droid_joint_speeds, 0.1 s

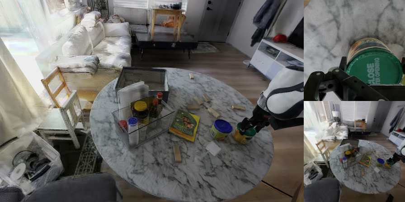R joints -17 10 -8 -144 5 155 -4, 420 -202 59, 0 0 -100, 44 90 0, 86. Camera 396 480 596, 56 -53 -63, -64 -77 7

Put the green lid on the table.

[0.02, -0.20, -0.03, -0.04, -0.08, -0.15, 0.05, 0.48]
